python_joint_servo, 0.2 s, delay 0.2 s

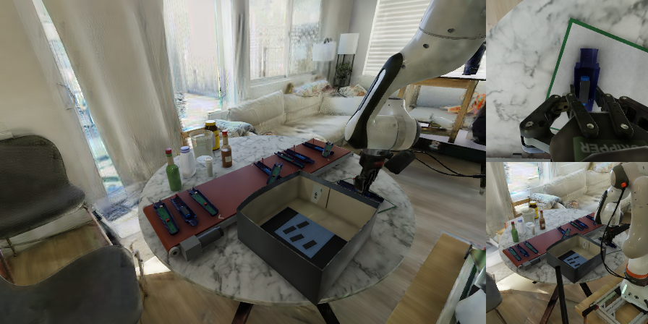R joints -8 18 -20 -144 21 161 -49, 395 -243 17, 1 -1 -100, -2 100 -1, 37. Camera 118 510 510, 71 -53 -46, -60 -80 -3
arm.servo_j([-0.138, 0.322, -0.353, -2.512, 0.363, 2.818, -0.855])
arm.gripper.move(0.037)

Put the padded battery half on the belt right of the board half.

arm.servo_j([-0.025, 0.190, -0.450, -2.533, 0.210, 2.710, -0.696])
arm.gripper.move(0.000)
